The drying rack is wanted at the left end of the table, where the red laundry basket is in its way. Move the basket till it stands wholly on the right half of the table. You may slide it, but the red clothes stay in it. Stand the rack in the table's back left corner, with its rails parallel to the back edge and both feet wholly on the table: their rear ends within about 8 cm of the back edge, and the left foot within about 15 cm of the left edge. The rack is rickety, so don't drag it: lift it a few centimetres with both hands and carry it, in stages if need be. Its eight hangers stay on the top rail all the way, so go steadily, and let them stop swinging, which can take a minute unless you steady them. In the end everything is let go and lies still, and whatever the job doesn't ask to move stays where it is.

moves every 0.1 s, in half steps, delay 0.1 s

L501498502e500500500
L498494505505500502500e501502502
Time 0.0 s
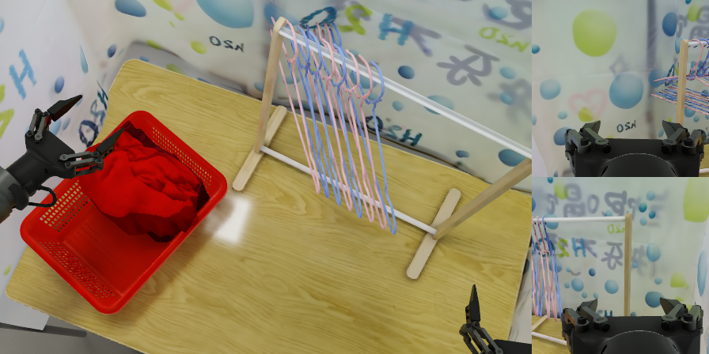C572 R587720278511530595599503488090e544709122 L434715347557527577580503440089e360720211

L497490513512502505500e505506504
L497488515515504508500e508510507
L497484520519504510500e509514509
L498482521523506515500e511516512
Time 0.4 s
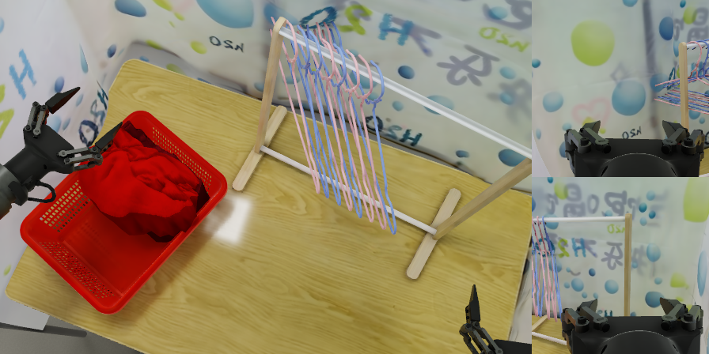C572 R587720278511530595599503488090e544709122 L434712349558523578578513439089e361722212

L499484521527508518500e512518514
L499488521529510521500e514518513
L503496519529512526500e515520517
L505504518529512530500e517522520
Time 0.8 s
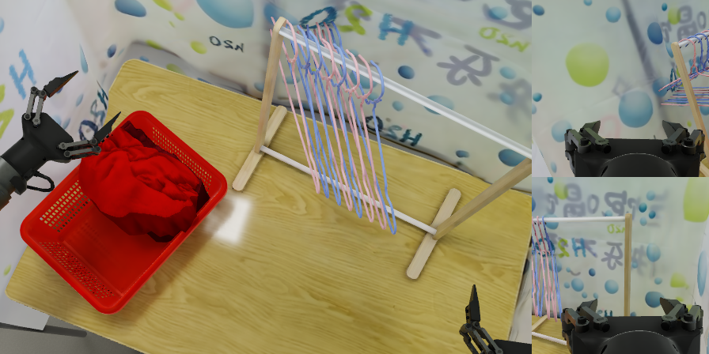C572 R587720278511530595599503488090e544709122 L434708353561515578570538439089e364725215

L506516515527514535500e518522522
L506528515526516541500e519522524
L503540514523518544500e520522526
L499554512519518546500e520522526
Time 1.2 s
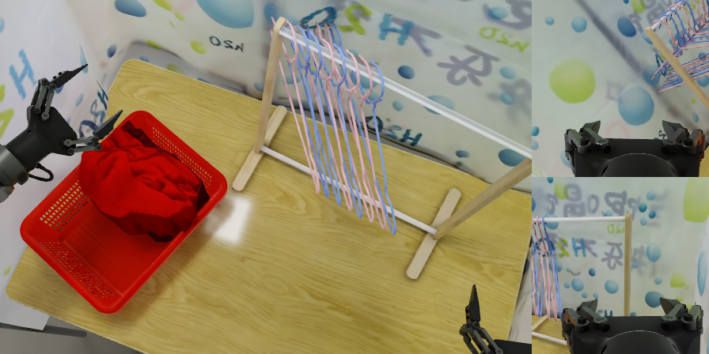C572 R587720278511530595599503488090e544709122 L436712356565518574547568443089e368730220

L491566514517516550500e521520523
L485578515513516552500e522520525
L476582515510514554500e521520527
L463588515505512554500e521518527
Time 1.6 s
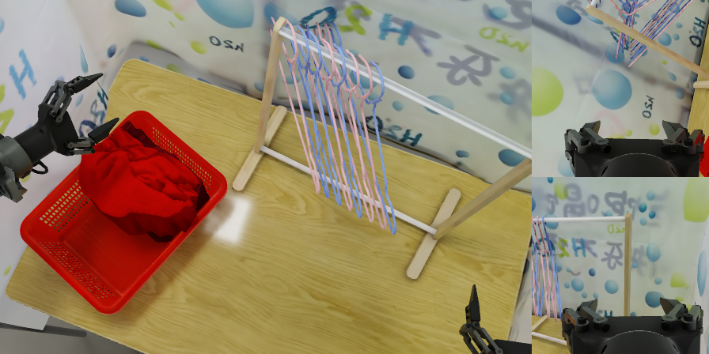C572 R587720278511530595599503488090e544709122 L434727359564535569509586449089e372734225

L455586514501512554500e521516527
L446584512498510553500e519516528
L441576512497508551500e519514524
L436570511495506547500e518512522
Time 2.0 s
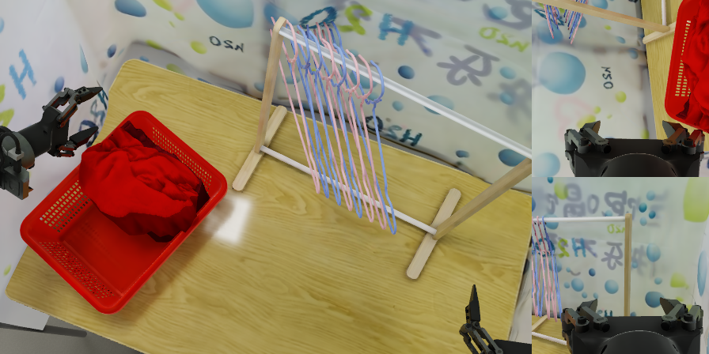C572 R587720278511530595599503488090e544709122 L423745361550558564469581451089e376737230

L437560508495506543500e516510519
L437550505495504539500e513508516
L445540503494502532500e512506514
L456530502495500525500e511506512
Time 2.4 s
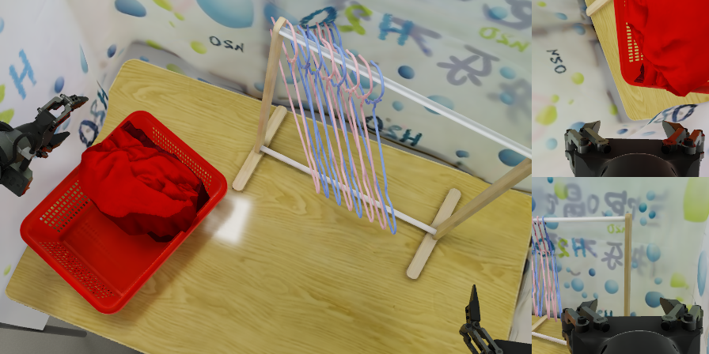C572 R587720278511530595599503488090e544709122 L410757362531573560444566450089e379739234

L468520503496500518500e507504510
L480512501497500511500e504502507
L492506502e501500502
hold
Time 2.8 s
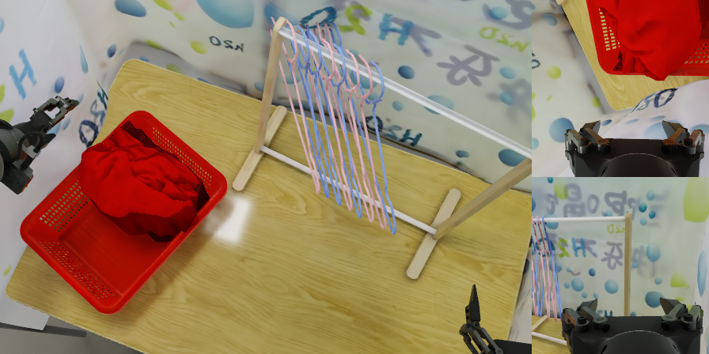C572 R587720278511530595599503488090e544709122 L404760363523578559437557448089e380740236

hold
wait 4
L501508497
L503514494496500500500
L509536486489500501500e456474498
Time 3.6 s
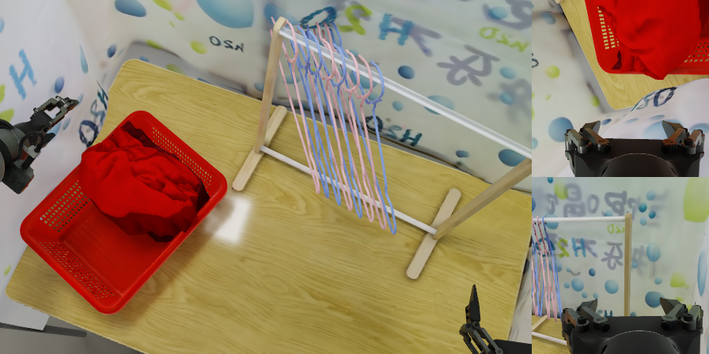C572 R587720278511530595599503488090e544709122 L404761363522578558436557448089e379739236

L511550486487498500500e445466502
L509578478481498503500
L513592477477498503500
L509592486479498504500e480484522
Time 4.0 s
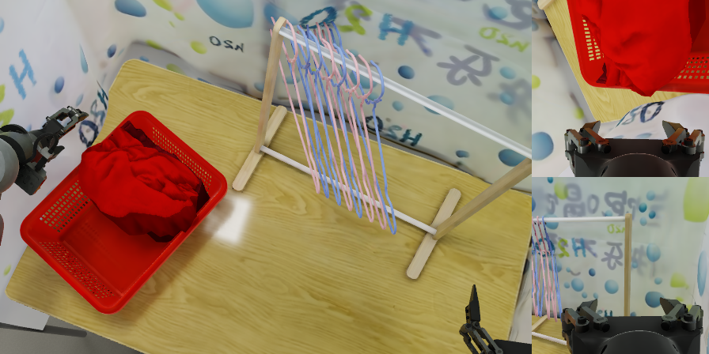C572 R587720278511530595599503488090e544709122 L406770360521583552436552443089e373736236

L503586494484498504500e475482522
L501572488486498503500
L507554487488498499500
L521526476491498496500
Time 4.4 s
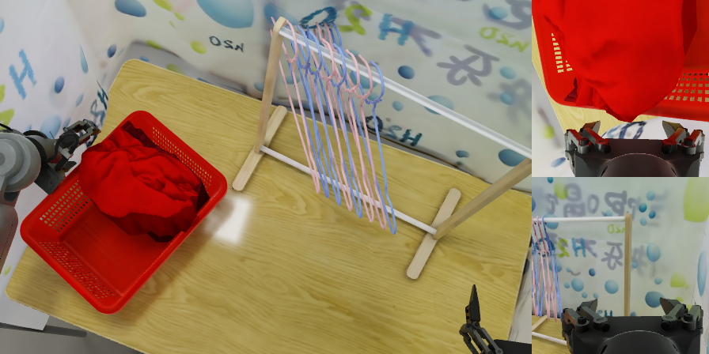C572 R587720278511530595599503488090e544709122 L407789358518590540436542435089e371734240

L535512459489498492500e493494490
L555504440486498487500e488494481
L563506427484498486500
L575504419485496483500
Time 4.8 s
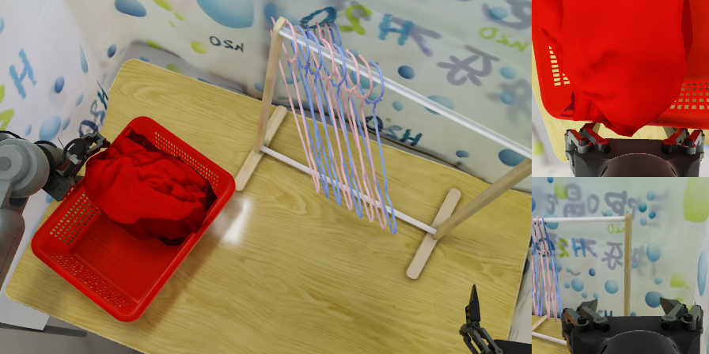C572 R587720278511530595599503488090e544709122 L414791349523591533441540430089e371734238

L583504417484496481500
L587504419484494481500e493496474
L585504425485492483500e487490480
L585502425484492486500
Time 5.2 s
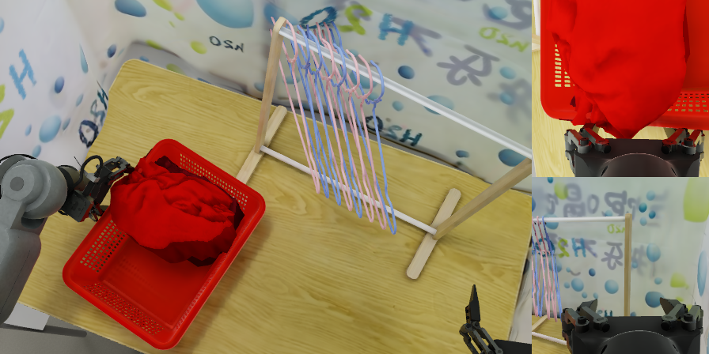C572 R587720278511530595599503488090e544709122 L428792336532591526449539423089e373735233

L591500424484492486500
L595498426484492486500e505502488
L592498430485492488500e496498497
L590498434486492489500
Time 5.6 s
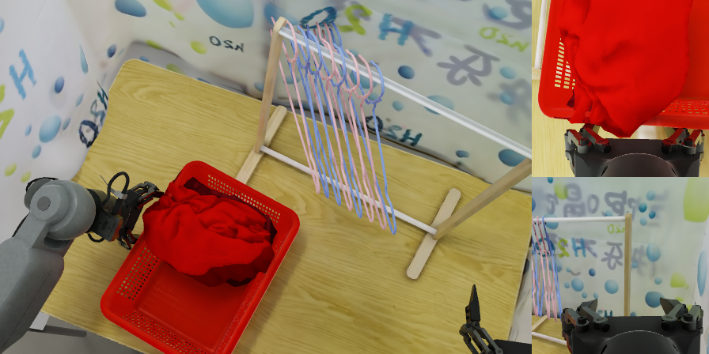C572 R587720278511530595599503488090e544709122 L447793320539590517460533415089e375737230

L596496433486492489500
L599494438486494487500e516510505
L600492441486494487500e511506512
L592494448487496489500
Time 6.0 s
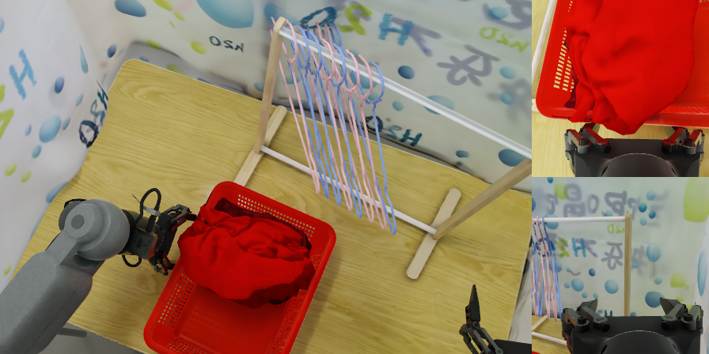C572 R587720278511530595599503488090e544709122 L465793307545589511469527409089e379739229

L594494451488498486500
L577494462490498489500e523512515
L562498472491500491500e512508523
L541498483495502494500
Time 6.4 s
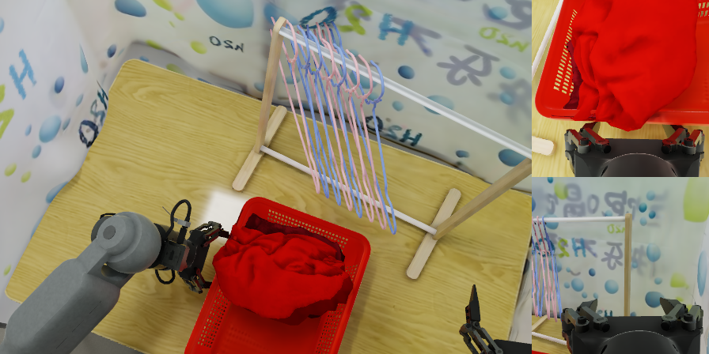C572 R587720278511530595599503488090e544709122 L482792299552586505473522406089e384742231

L528498488
L514498493
L507498496e497500508
L504498498e496498509
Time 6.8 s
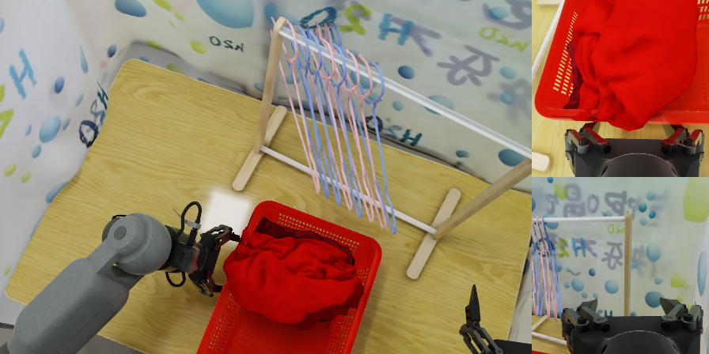C572 R587720278511530595599503488090e544709122 L486792297553585503473520406089e386743233

L504498498
L504498498
L504498498
L504498498
L504498498
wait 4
L505500497
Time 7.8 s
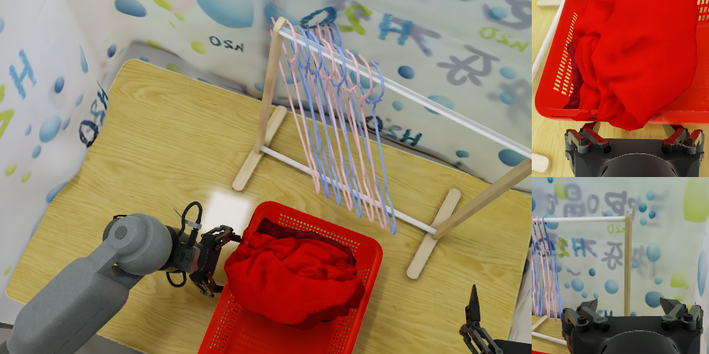C572 R587720278511530595599503488090e544709122 L486792297553585503473520406089e385742233

L511500494497502499500
L524500490496502497500
L534500487495502496500
L548500480493502495500e521510514
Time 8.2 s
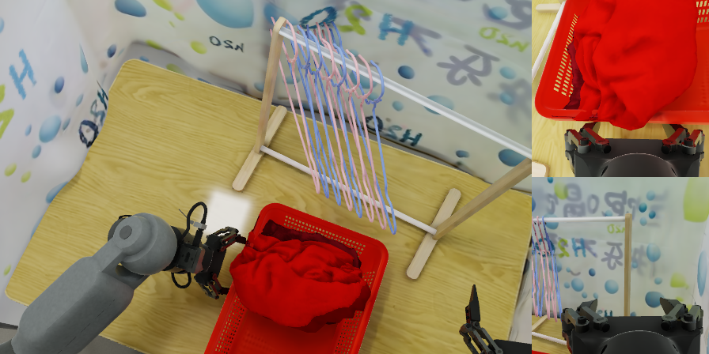C572 R587720278511530595599503488090e544709122 L490792295555584501472519406089e388743234

L556500478493502495500e526510516
L560502476492504493500
L560502476492504493500
L553502480495502494500
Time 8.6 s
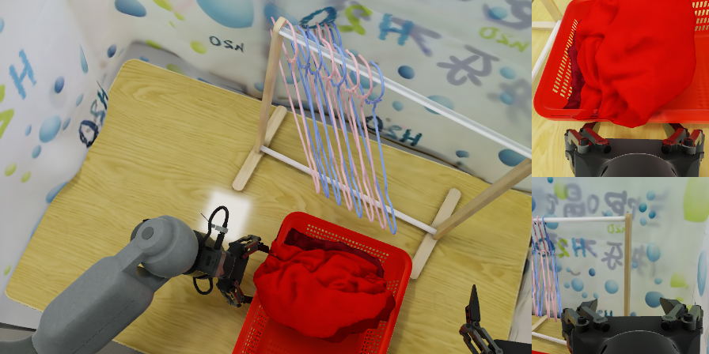C572 R587720278511530595599503488090e544709122 L502791291559581495471515405089e393746236

L548502480495502496500
L537504485494502497500e515504517
L530502489e507502519
L517504494
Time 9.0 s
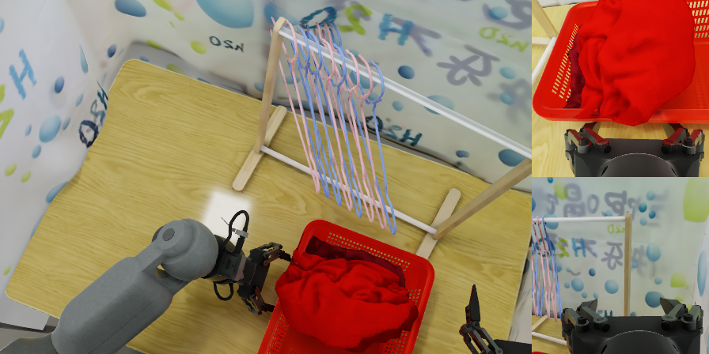C572 R587720278511530595599503488090e544709122 L512791287562578491471512405089e399747238

L511504494499500498500
L504502498
Le495498507
L498502501e496498509
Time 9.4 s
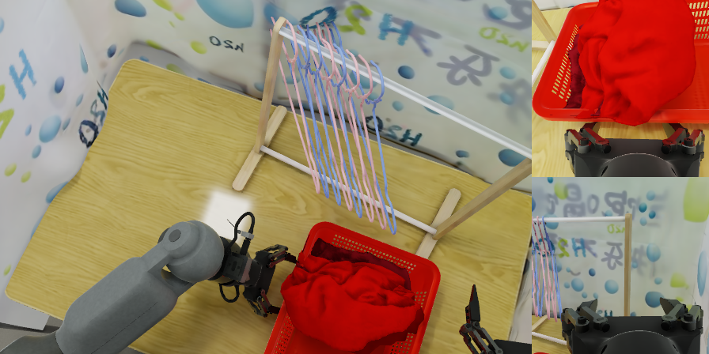C572 R587720278511530595599503488090e544709122 L514791286563577491471512405089e400748239

L496504502
L496504502
L496502502
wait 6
R501500502500500500460 L491498505500500500460
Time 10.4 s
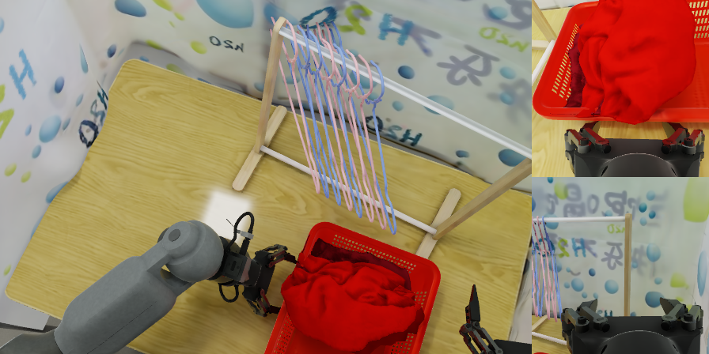C572 R587720278511530595599503488090e544709122 L514791286563577491471512405089e399747239

R499500503502502499460 L483494511500500500460
R499502507504502498460 L461480525502496495460
R498502510504502500476e513484495 L446468535503494492471
R501504515506506499488e516486496 L440448549503484485482
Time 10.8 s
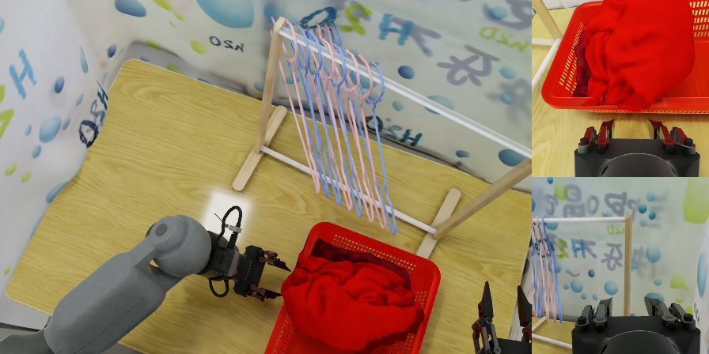C572 R587719279512528595599502487044e544709122 L508789289564576492472513405043e395746238

R498514514504506498500 L447426554504478478492
R495512521506506499500 L459406560506470468500
R498506526510506497500 L473390561507462461500
R499510530512508498500 L476386558506460459500
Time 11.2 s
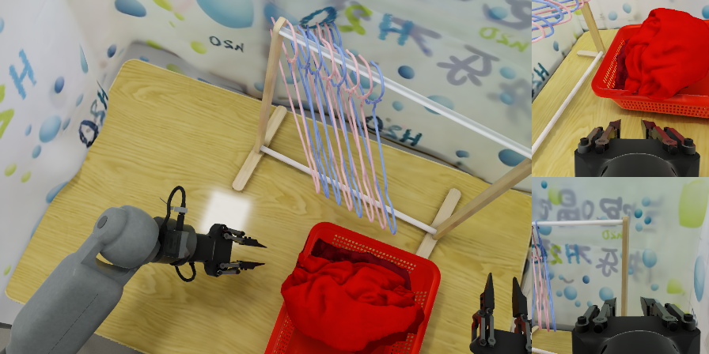C572 R587721283517524596598501483036e545709123 L499773301578562506493518402031e389744227

R502512530512510498500 L476384558506460459500
R498514535512512498500 L477386559506460459500
R498512539514514497500 L477386559506462459500e521490440
R497514542517512498500 L476386558506460459500e515488452
